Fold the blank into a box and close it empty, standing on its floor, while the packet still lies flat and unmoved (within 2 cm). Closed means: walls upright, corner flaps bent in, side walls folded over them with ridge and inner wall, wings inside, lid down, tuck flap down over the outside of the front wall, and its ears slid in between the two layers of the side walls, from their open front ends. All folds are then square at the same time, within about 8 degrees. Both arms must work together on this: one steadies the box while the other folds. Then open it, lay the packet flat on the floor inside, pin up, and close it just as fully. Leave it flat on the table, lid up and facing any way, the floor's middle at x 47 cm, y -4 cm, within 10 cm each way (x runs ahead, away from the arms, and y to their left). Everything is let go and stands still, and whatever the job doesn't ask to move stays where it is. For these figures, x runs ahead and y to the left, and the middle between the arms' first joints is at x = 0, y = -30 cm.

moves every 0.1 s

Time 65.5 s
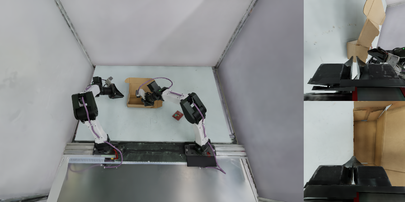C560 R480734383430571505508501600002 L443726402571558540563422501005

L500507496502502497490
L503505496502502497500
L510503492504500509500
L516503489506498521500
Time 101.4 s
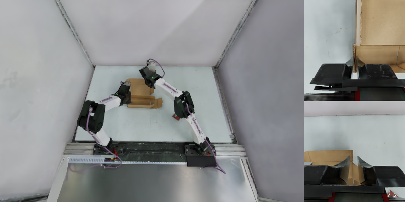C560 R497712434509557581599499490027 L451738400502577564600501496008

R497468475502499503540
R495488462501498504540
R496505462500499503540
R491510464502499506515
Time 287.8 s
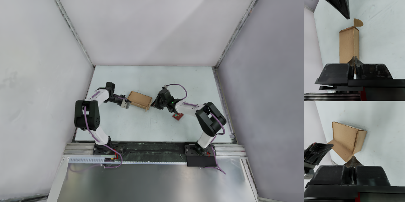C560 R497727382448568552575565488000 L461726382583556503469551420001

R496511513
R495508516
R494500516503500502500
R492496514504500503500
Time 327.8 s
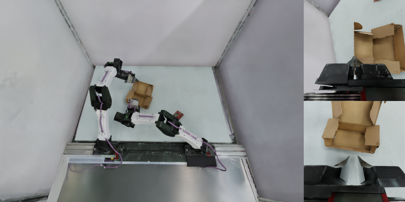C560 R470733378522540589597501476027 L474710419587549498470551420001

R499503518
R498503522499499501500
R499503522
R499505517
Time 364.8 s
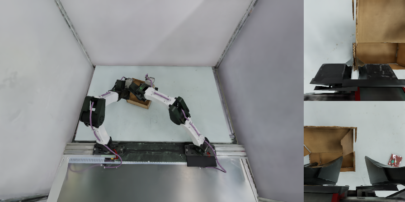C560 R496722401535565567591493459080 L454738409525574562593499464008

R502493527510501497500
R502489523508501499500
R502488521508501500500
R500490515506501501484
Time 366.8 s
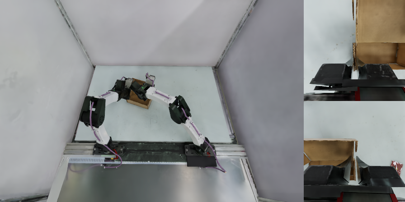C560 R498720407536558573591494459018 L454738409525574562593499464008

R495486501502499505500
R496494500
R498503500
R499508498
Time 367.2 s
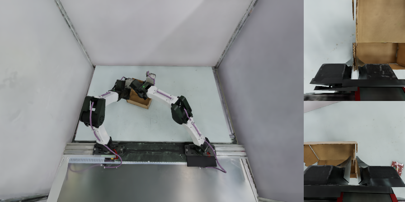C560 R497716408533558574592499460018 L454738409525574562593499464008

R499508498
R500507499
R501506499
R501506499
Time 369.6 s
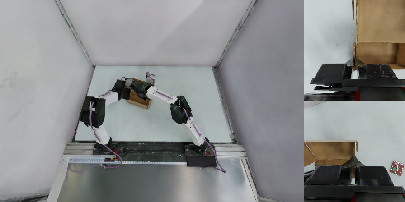C560 R497718407533559573592498460004 L454738409525574562593499464008

R500498501
R500498501
R501498501
R501498501
R501498501
R500498501
R500498501
R501498501
R501498501
R500498501
hold
R500498501
hold
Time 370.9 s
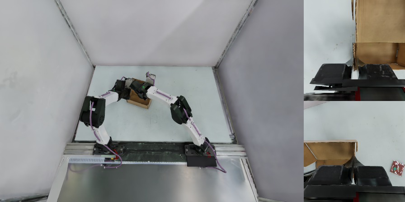C560 R497718408534559574591498460002 L454738409525574562593499464008

hold
hold
L500500500500500500520
L500500500500500500520
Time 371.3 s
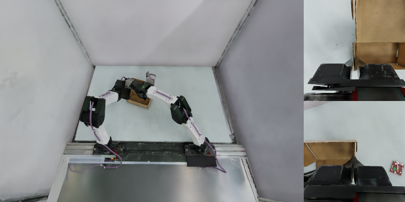C560 R497717408534558574591498459002 L454738409525574562593499464018

L500500500500500500516
hold
R499502499
R498502499
R499502499
R499502499
R499502499
R498502499
R498502499
R499502499
R499502499
R499502499
R499502499
hold
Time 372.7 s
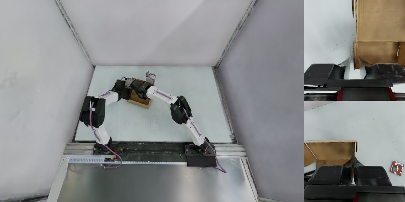C560 R498717408534558574591498459002 L454738409525574562593499464027

hold
hold
hold
hold
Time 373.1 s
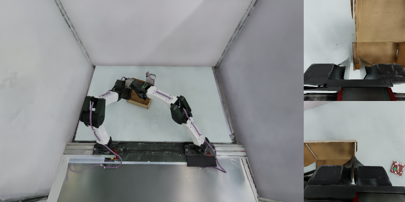C560 R497718408534558574591498459002 L454738409525574562593499464027

hold
hold
L498493495497500501500
L497485490495500502500
L498470494496499501500
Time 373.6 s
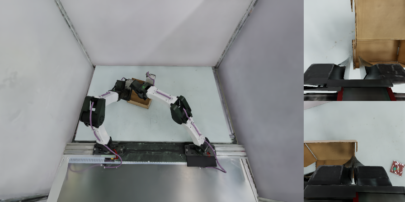C560 R497718408534558574591498459002 L453740406524578558593498464027

L501452504501499500500
L508439518509499498500
L513436525514499497500
L514451527514498498500
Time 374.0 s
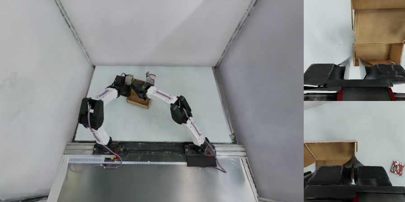C560 R497718408534558574591498459002 L454730409523576561593500464027

L512465527513497498500
L508474522510496499500
L507478524510496499500
L508480525510496499500
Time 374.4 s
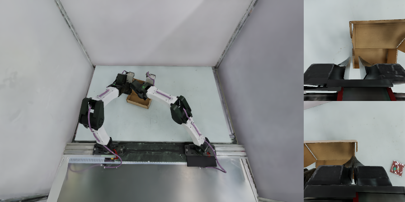C560 R497718408534558574591498459002 L457724413522572566594503466027

L508481526510497499500
L507483523509497498500
L507483522509497498500
L509482522508498498500
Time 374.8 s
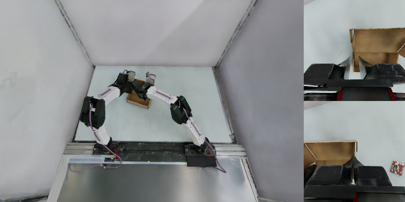C560 R497718408534558574591498459002 L458725416520570569594505467027

L510483522508498498500
L511483522508499498500
L508484518507499498500
L506484516506499498500
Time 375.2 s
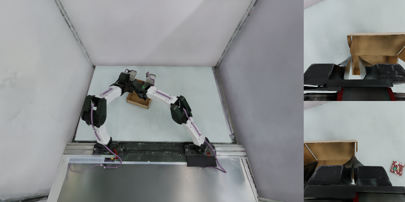C560 R497718408534558574591498459002 L460725419520569570594506467027

L505483514506499498500
L505482514506499498500
L504483513506499498500
L504483513506499498500
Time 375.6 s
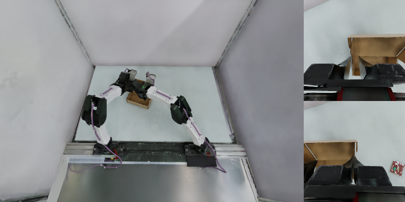C560 R497718408534558574591498459002 L460724419520568571594506468027

L504486511505499498500
L503491507503499498500
L502497503
L500500500
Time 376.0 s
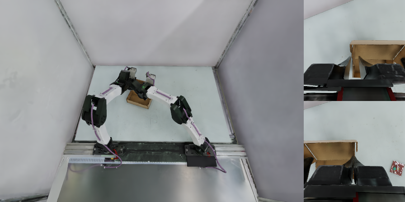C560 R497718408534558574591498459002 L461720422521564574595506469027

hold
hold
L500501499500500500494
L500501499500500500494
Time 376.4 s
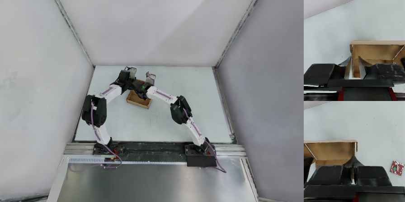C560 R497718408534558574591498459002 L461720423521564574595505469024

L500501499500500500488
L500501499500500500488
L500501499500500501490
L499501499500500501493
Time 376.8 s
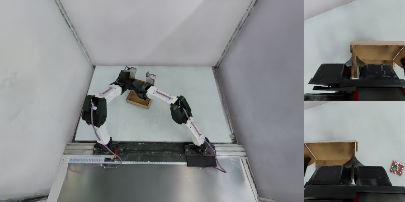C560 R497718408534558574591498459002 L461720423520564574595505469009

L499502499499500501494
L499502499499500500495
L499502499
L498502499
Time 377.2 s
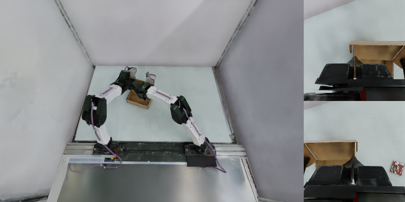C560 R497718408534559574591498459002 L461720423521564574595505469001

L498502499
L499502499
L499501499
L499501499
L499502499
L499501499
L499501499
L499502499
L499501499
L499501499
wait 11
R500499500500500500523 L500501499500501501524
R500499501500500500523 L499501499500501501524
R500499501500500500518 L500500500501500500520
L501497503
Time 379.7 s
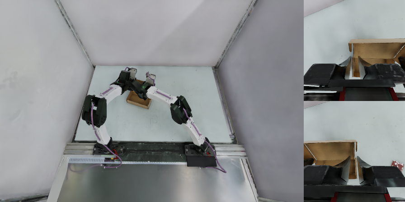C560 R497718407534559573591498460024 L461721421520566572595506468024

L502497504
L501497504
L501497504
L501497503
L501499502
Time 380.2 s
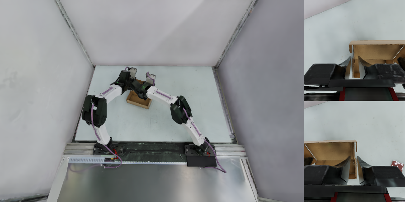C560 R498718407534559573591497460025 L461720422521564574595506468024

hold
hold
L499502498
L499502498
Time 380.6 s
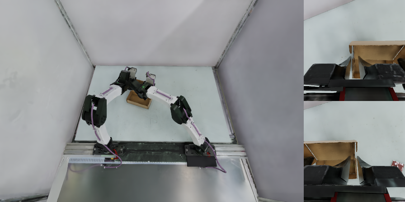C560 R497718408534559574591498460025 L461720423521564574595506468024

hold
hold
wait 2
R504503496498500498500 L495500482498501500500
R508504493497501496500 L491501463496502500500
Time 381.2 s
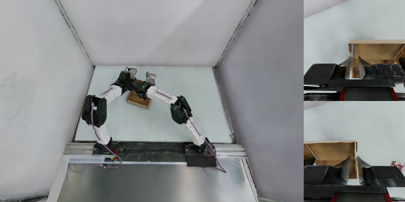C560 R498718407534559573591497460025 L460723420520566573595505469024

R501488489499501499500 L488504458491504500500
R492472487501500502500 L489497465490506498500
R491464483503495506500 L491492482492506497500
R492465477504489508500 L489497488492505497500
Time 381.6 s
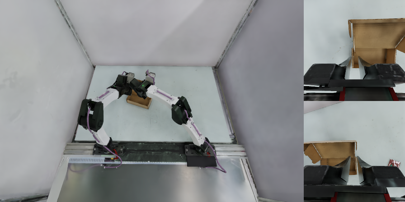C560 R497712406533559574592499460025 L457724411522571567594502467024

R513483467500473504540 L492503495496504498500
R525491466498459503540 L496507501500504499500
R534502464495451503540 L500514502502504499500
R532505469495447504526 L501523502501504499500
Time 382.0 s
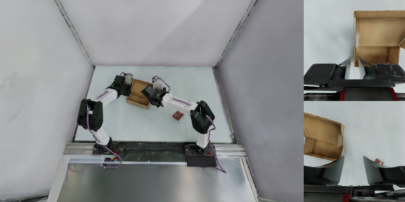C560 R511712390511564576599493492074 L454727410523572565594500467024

R531514470494445503521 L501532498499504500500
R531522464492443501509 L500535496497503501500
R530524459492441501500 L500525496498503501500
R531523456492440503500 L501512499499503500500
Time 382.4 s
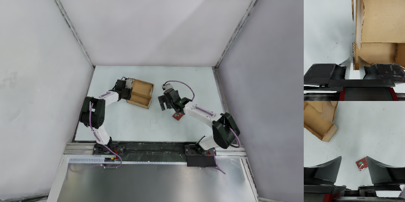C560 R528718379480573565593494536088 L454737408522575562594499467024

R537520465494452504500 L502501503501503500500
R544518474495464505500 L502498504501503499500
R526514482497475505500 L502499503501503500500
R507512484497481504500 L502500502501503500500
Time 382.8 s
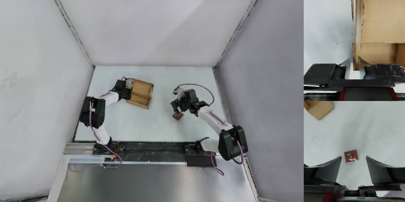C560 R545721375465575556582496557088 L454737408523575563594500466024

R488509486498484504500 L501500502
R485507488498487505500
R487507490497491505500
R489507490497493504500
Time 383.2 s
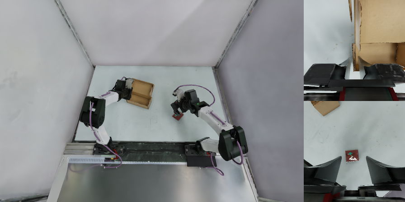C560 R543722373460575553577497563088 L454738408524574563593500464024

R491506492498495504500
R493504495498497503500
R495501499
R497498502
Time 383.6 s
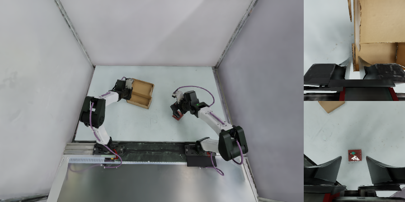C560 R542724371456575548574501567088 L454738408524574562593500464024

R498498503
R499499503
R500499503
R501500502
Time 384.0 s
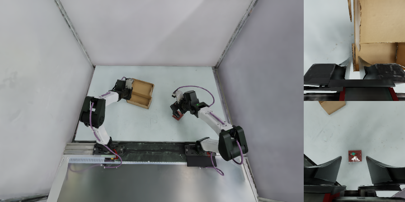C560 R541723371455575549574501567088 L454738408524574562593500464024

hold
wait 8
R500508505504498501500
R499516510507495502500
R501528508506495501500
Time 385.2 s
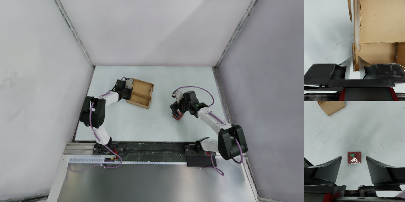C560 R541724372454573550574500568088 L454738408524574562593500464024

R504534503503495501500
R503526502503496501500
R501519501503497501500
R499516500503497501500
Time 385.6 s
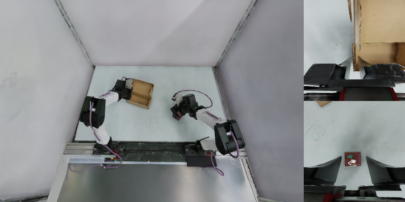C560 R542734373454573550572499569088 L454738408524574562593500464024

R499516498501498501500
R500517496
R500513496
R500510495499498501500
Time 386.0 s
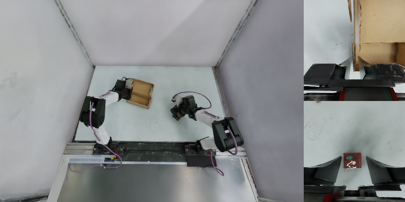C560 R542738373454573550572499569088 L454738408524574562593500464024

R501510493
R501511492497498500500
R502513490496498499500
R502512491496498499500
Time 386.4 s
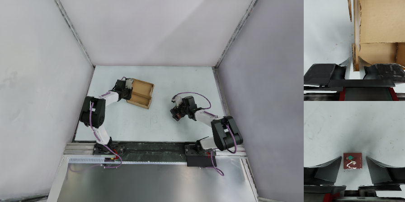C560 R542740372454574549572499569088 L454738408524574562593500464024

R501509492497498500500
R501507493
R501506493
R501506493
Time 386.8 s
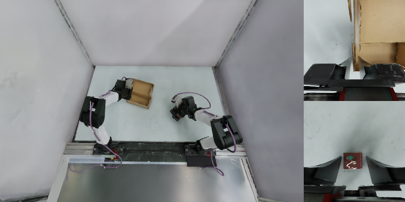C560 R542741372454574548572500569088 L454738408524574562593500464024

R501506493
R501505494
R500503496
hold
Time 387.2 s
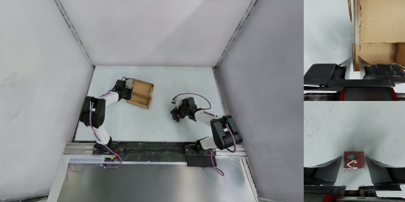C560 R543742371453575547571501570088 L454738408524574562593500464024

hold
hold
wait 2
R500499500500500500495 L500500500500500500495
R500500500500500500495 L500500500500500500495
